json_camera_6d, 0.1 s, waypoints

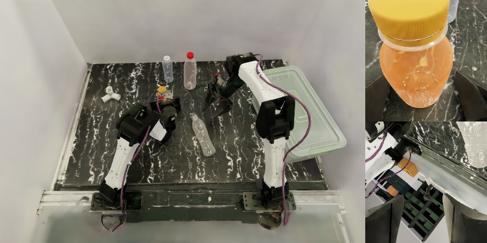R 109 -41 896, -66 60 45, 75 49 44, 55. L -92 -105 1134, -18 -80 57, 98 -16 8, 86. Camera 944, -2 -50 -86
{"right": {"position": [0.109, -0.041, 0.896], "rotation": [-0.043, -0.628, 0.777, 0.749, 0.494, 0.441], "gripper": 0.055}, "left": {"position": [-0.092, -0.105, 1.134], "rotation": [-0.027, -0.572, -0.820, 0.984, -0.161, 0.080], "gripper": 0.086}}

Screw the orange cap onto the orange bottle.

{"right": {"position": [0.108, -0.042, 0.894], "rotation": [-0.033, -0.627, 0.778, 0.751, 0.498, 0.433], "gripper": 0.056}, "left": {"position": [-0.092, -0.098, 1.125], "rotation": [-0.015, -0.579, -0.815, 0.986, -0.145, 0.085], "gripper": 0.087}}
